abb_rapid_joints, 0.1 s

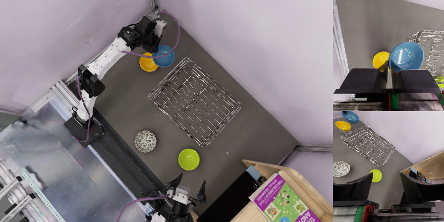R joints 6 36 61 -41 -18 -28, 224 -244 340, 87 41 -27, 49 -79 36, 89. L joints 3 127 128 -58 7 -7, 530 313 171, 54 -9 -84, 10 -98 17, 7. Camera 238 -79 1199, 11 11 -99, 73 -68 0
T_ROB_R: MoveAbsJ [6.0,35.6,60.8,-41.2,-18.0,-27.6], vmax, fine, tool0;
T_ROB_R: g_MoveTo 88.6;
T_ROB_L: MoveAbsJ [3.3,127.5,128.3,-57.7,6.9,-6.8], vmax, fine, tool0;
T_ROB_L: g_MoveTo 6.6;

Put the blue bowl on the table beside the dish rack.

T_ROB_L: MoveAbsJ [4.9,133.9,136.4,-58.1,8.7,-6.1], vmax, fine, tool0;
T_ROB_L: g_MoveTo 0.0;
